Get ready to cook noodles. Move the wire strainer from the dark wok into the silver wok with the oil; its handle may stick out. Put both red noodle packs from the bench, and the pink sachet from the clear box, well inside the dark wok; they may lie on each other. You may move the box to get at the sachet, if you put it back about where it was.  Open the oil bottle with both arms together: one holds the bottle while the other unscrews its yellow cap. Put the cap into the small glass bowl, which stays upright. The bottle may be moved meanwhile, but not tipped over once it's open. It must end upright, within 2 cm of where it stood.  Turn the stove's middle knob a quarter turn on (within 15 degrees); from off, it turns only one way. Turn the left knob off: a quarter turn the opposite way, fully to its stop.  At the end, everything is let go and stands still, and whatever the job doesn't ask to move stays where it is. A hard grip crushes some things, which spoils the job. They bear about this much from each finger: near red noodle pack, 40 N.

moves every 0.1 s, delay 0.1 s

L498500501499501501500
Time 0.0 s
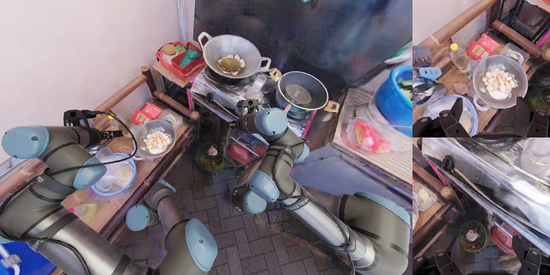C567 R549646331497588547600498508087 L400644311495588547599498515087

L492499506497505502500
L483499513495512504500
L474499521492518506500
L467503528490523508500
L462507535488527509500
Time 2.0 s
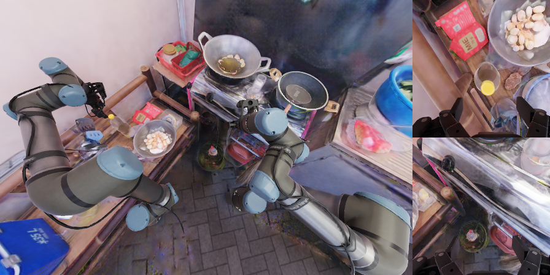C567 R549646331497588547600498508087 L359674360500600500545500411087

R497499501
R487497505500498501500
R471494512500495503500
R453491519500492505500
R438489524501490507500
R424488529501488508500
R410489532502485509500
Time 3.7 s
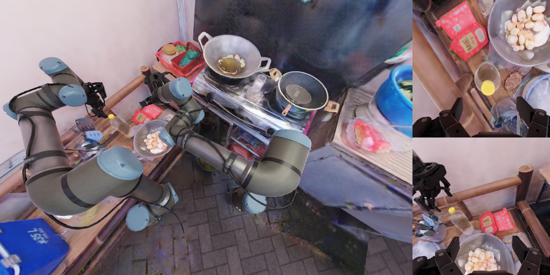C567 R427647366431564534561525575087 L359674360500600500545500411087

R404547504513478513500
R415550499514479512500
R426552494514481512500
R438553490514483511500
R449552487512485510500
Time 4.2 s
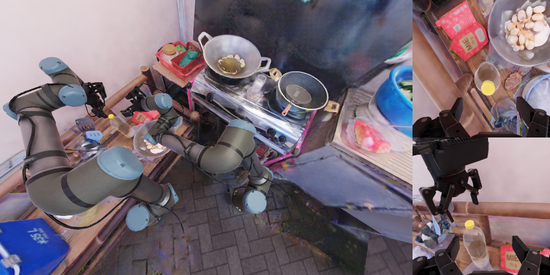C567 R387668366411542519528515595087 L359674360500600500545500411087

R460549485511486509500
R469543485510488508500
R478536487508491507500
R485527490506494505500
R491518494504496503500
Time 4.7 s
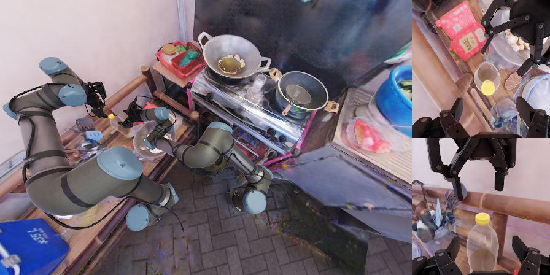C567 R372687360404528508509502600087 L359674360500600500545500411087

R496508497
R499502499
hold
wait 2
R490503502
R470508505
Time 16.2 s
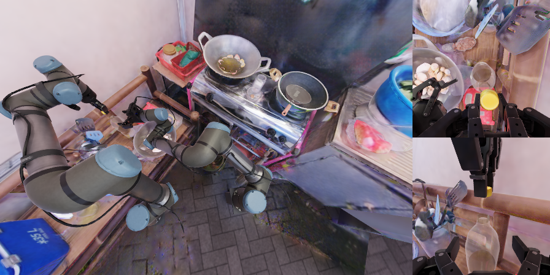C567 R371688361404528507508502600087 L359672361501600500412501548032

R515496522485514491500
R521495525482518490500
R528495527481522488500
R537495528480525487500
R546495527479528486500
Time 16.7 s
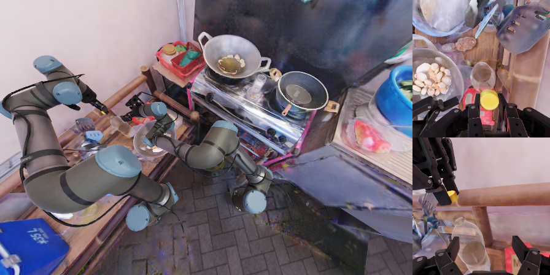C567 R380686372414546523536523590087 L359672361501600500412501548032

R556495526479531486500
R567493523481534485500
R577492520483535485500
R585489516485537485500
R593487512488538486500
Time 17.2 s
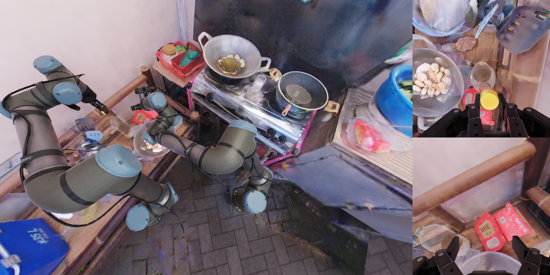C567 R408684382445572541580532552087 L359672361501600500412501548032

R598483507492538486500
R603480503495536486500
R604476499498535487500
R604473496501533487500
R600470493504531488500
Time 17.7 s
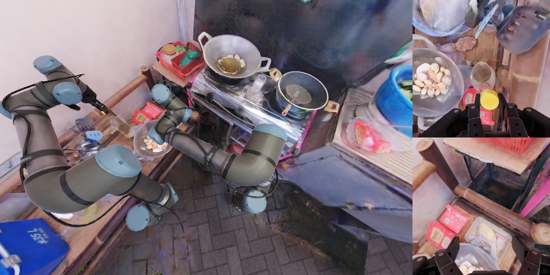C567 R453675385490584553599515496087 L359672361501600500412501548032

R595469491506528489500
R588469490508525490500
R580470490509521491500
R570471491509518492500
R559475491508514493500
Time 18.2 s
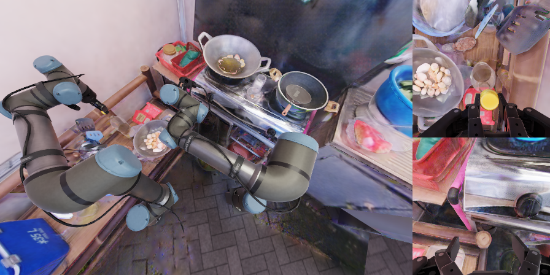C567 R493661381526577558591502458087 L359672361501600500412501548032

R547479493507511494500
R534485494505508496500
R520491497503505498500
R509497498
R503500500
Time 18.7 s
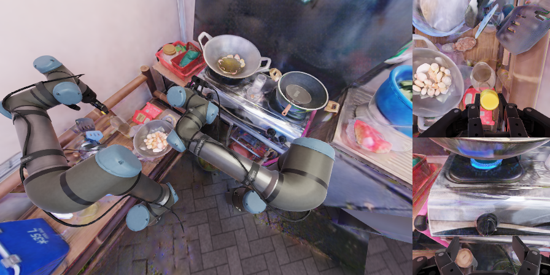C567 R510653378539570560584500445087 L359672361501600500412501548032

hold
hold
hold
hold
R502505503500500500464
R505508507500500500464
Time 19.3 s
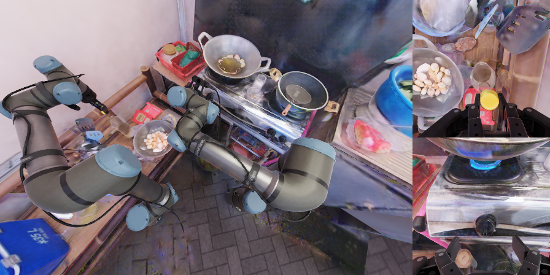C567 R510653378539570560583500445087 L359672361501600500412501548032

R507511509500500500460
R507510509500500499460
R505508506500500499460
R504507506500500500467
R503508505500500500480
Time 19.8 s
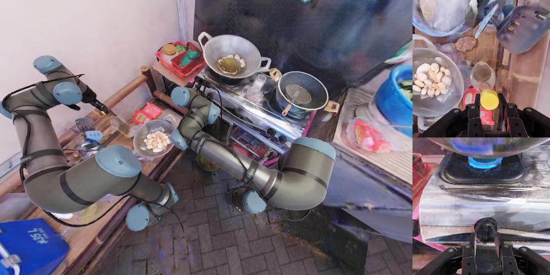C567 R513656382540569560583500445027 L359672361501600500412501548032

R503508505500500500495
R502506503
R502504503
R501503502
R501503502
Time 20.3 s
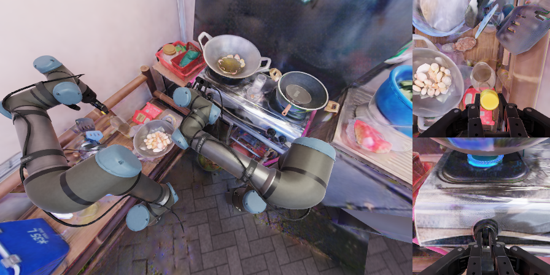C567 R514659383540569560583500445015 L359672360501600500412501548032

R500502501
R500502501
R500502500507513511500
R500501500514525522500
R500501500520535530500
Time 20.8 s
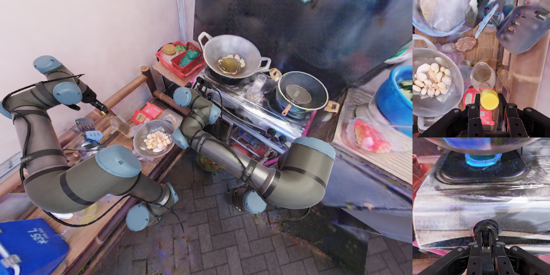C567 R514659384540569560578508439015 L359672360501600500412501548032

R500500500520535530500
R500500500520535530500
R499500500520535530500
R499499500520535530500
R500499500520535530500
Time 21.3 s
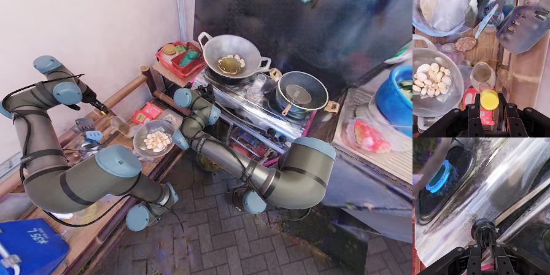C567 R514659384540570560521556420015 L359672360501600500412501548032

R499499500520534530500
R499499500521535530500
R499500500521535530500
R500500500520535530500
R500500501513522519500
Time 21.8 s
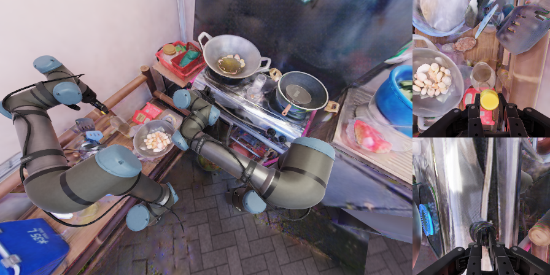C567 R514659384540569560451571450015 L359672360501600500412501548032

R500500500505510508500
R500499501498495496500
R500499501495490492500
R498495497496491493529
R495491493498496497529
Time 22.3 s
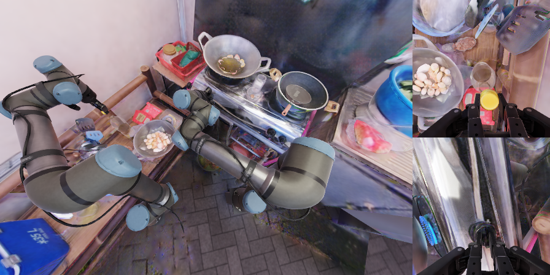C567 R514659384540569560443570456015 L359672360501600500412501548032

R493487489500500500529
R493487490500500500518
R494489491500500500506
R496493495
R498496498
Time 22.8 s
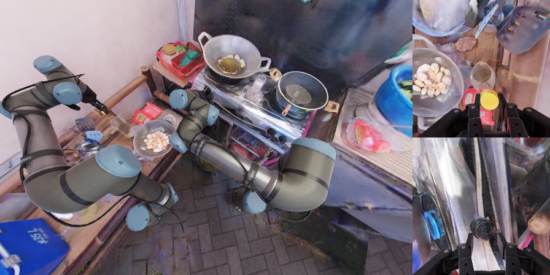C567 R512655380540569560446571455044 L359672360501600500412501548032

hold
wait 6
R501499500
R504497500498499499500
R509493499496497497500
R514490499494495495500
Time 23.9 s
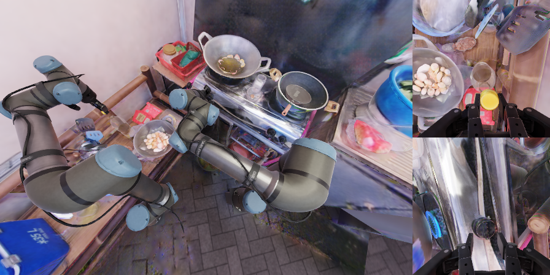C567 R512654380540570560446570453044 L359672360501600500412501548032

R519486498493494494500
R524483498492493493500
R528480496490491492500
R532477495489489491500
R535475493487488491500
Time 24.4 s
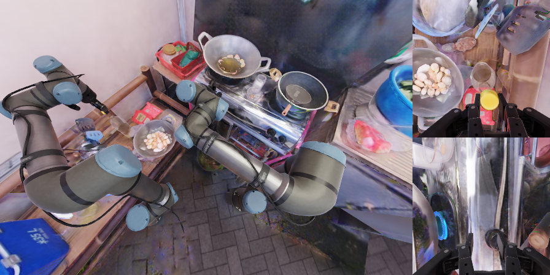C567 R522647379541573555460569440044 L359672360501600500412501548032

R538473491487487491500
R541472489486486491500
R543470486485484490500
R545469483485483490500
R546469480485482491500
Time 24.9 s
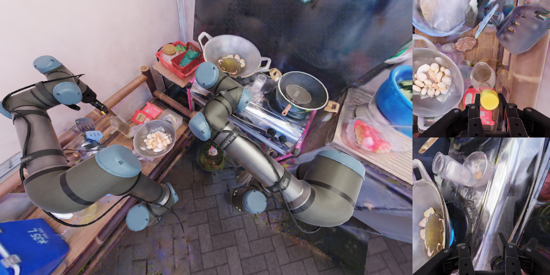C567 R540634374541578548485558420044 L359672360501600500412501548032

R547469478485482491500
R547469476484481492500
R546470473485480492500
R545471470485480493500
R544473468486480493500
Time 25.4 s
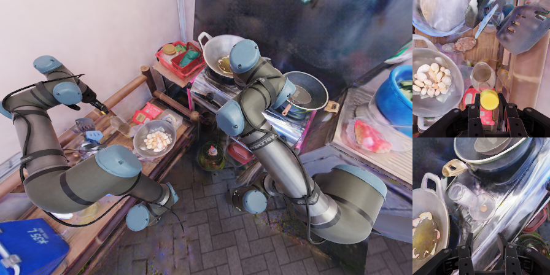C567 R561620363538583541518537409044 L359672360501600500412501548032

R542474467487481494500
R540476466488481495500
R537477465488481495500
R535479465489481496500
R532481466490482496500
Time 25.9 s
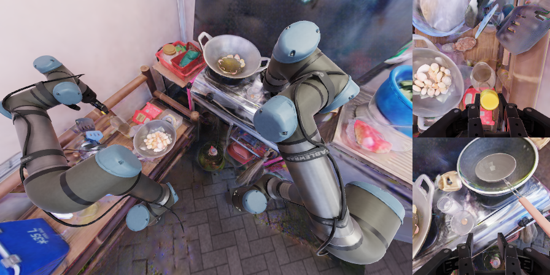C567 R579608348534587535548516414044 L359672360501600500412501548032

R528483468492484497500
R524485470492486497500
R521488473494487498500
R518490476494489499500
R514493481496491499500
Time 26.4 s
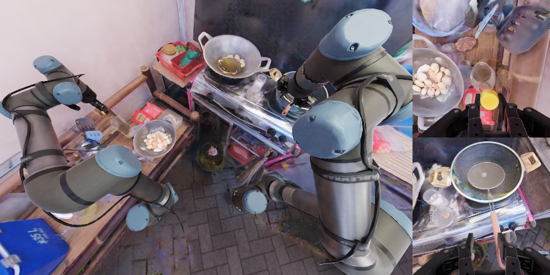C567 R591601334531590532567503426044 L359672360501600500412501548032

R510495486497494499500
R505497491498496499500
R502499496
hold
hold
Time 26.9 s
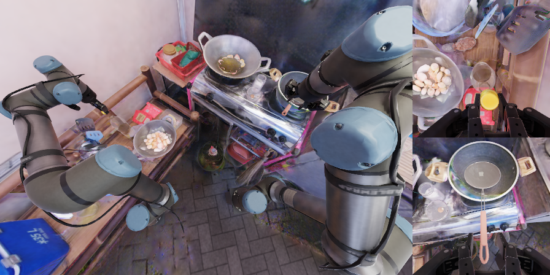C567 R594599329529591531573500432044 L359672360501600500412501548032

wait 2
R503511505
R510533515
R518555521
R519553518500501500500
R512530508
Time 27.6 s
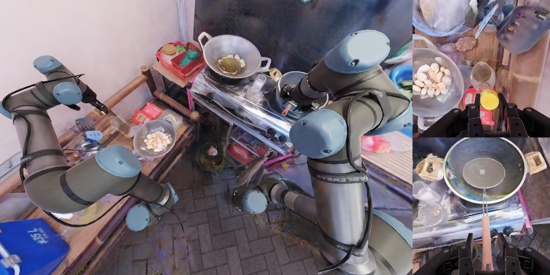C567 R598612335529591530573500431044 L359672360501600500412501548032

R504508502
hold
hold
hold
R500500500500500500460
R500500500500500500460
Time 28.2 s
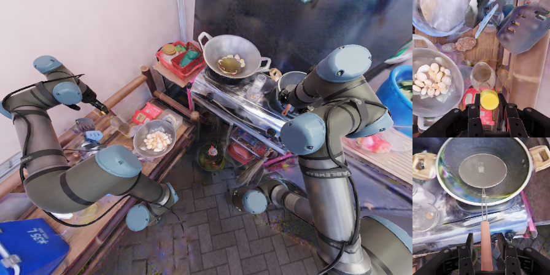C567 R600616336529591530572500431044 L359672360501600500412501548032

R500500500500500500460
R500500500500500500471
R500500500500500500483
R500500500500500500483
R500500500500500500483
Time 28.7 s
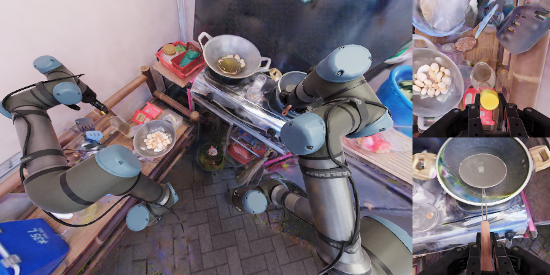C567 R600616336529591530572500431017 L359672360501600500412501548032

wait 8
R500492501
R499471502502500498490
R499445503504500496490
R499427503506500494490
R500425501506500495490
R501435499505500495490
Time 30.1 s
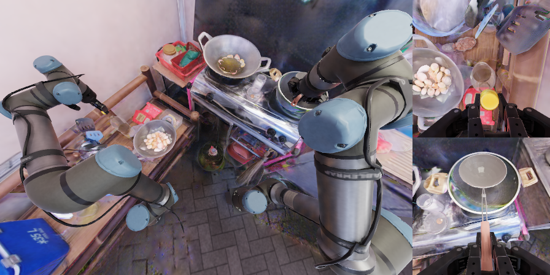C567 R600597336534588535572500431017 L359672361501600500412501548032

R501457498504500497490
R501480499
R500496500
hold
hold
